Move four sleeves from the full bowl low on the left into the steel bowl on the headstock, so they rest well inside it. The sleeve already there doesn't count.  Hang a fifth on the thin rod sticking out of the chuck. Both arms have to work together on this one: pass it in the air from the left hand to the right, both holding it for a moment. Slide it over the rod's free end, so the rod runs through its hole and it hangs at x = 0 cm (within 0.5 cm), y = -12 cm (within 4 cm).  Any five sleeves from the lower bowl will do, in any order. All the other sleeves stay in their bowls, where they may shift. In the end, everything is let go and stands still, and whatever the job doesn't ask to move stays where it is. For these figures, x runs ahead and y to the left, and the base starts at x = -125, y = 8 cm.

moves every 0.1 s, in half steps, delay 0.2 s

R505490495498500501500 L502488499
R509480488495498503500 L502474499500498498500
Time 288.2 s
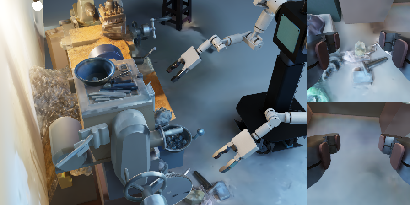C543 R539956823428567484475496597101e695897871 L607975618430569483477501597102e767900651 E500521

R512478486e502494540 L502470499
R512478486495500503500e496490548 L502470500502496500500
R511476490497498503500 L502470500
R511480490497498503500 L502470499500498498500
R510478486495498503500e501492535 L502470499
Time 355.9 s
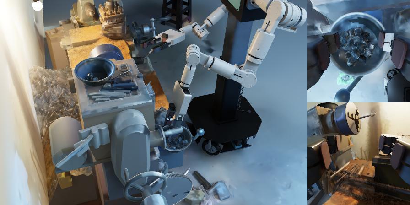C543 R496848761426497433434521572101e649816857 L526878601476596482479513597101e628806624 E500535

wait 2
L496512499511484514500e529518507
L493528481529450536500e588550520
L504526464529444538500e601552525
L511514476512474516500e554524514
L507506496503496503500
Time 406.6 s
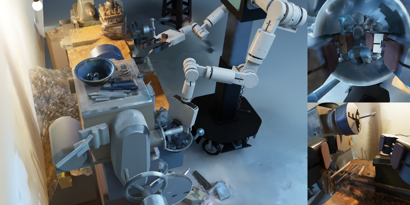C543 R496848760426497433434521572101e648816857 L532894594485598489426496567041e628805623 E500535

hold
hold
L496502499500500500489
L494506498500500500488
L496504499500500500505
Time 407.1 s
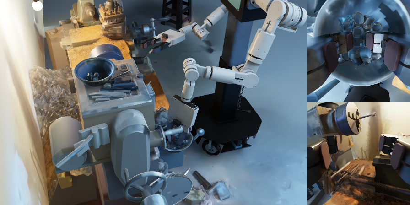C543 R496848760426497433434521572101e648816857 L533894594485598489426496567034e628805623 E500535

hold
hold
hold
L502492501
L502482501
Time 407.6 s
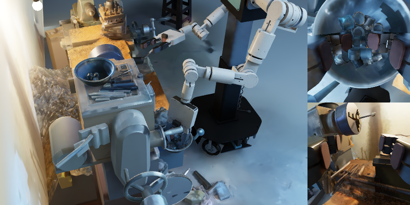C543 R496848760426497433434521572101e648816857 L532895594485598489426496567024e628805623 E500535

L502476501
L502472501
L500480500
L500480500
L502474501
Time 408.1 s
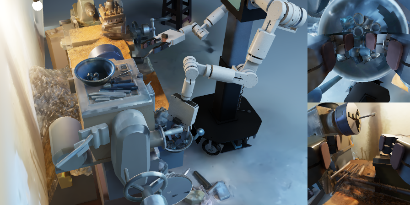C543 R496848760426497433434521572101e648816857 L533891594485598489427497568026e627804623 E500535

L499480502
L500480500
L504474501
L500478500
L498492499
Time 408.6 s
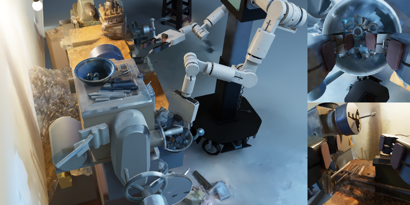C543 R496848760426497433434521572101e648816857 L533885595485598489427497568026e626804622 E500535

hold
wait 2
L497494516504498501500e497500503
L487472557516492501500e481492509
L478444608531486501500e457480518
L468408657544486501500e442470526
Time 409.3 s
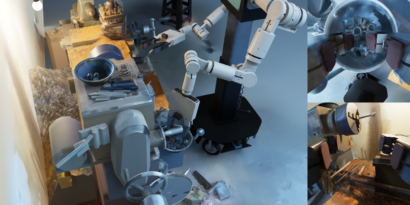C543 R496848760426497433434521572101e648816857 L533882597485599491425495566026e624802623 E500535

L468372691554488502500e430460533
L478340704557494498500e426452538
L493316705553502497500e421442541
L511306687549510498500e427438543
L528316657540516497500e434438541
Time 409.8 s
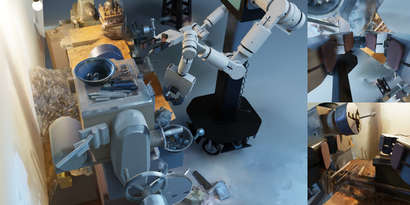C543 R496848760426497433434521572101e648816857 L529851644487593534419470550026e609793630 E500535

L537344620530518498500e446442534
L534382581521518500500e460454528
L521432542510510501500e476470516
L508474517e492488506
L501496502
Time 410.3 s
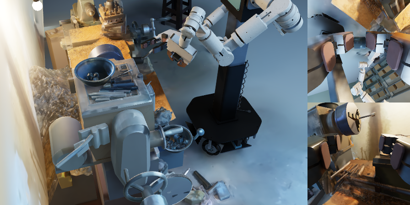C543 R496848761426497433434521572101e648816857 L537812677496579561424458550026e595780639 E500535

hold
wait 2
R499488489498496501500e489504507
R500460465492488500500e472510529
R508432431487478496500e450516556
R531420403483470493500e434516576
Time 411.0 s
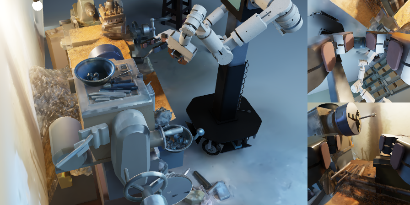C543 R496846759427496432433523570101e646817859 L537810678496579561425457550026e594779639 E500535

R560430389485464487500e422512585
R587454390489460482500e423504584
R601482407494464479500e427498576
R591502433497472480500e444494563
R561510462500482487500e466494536
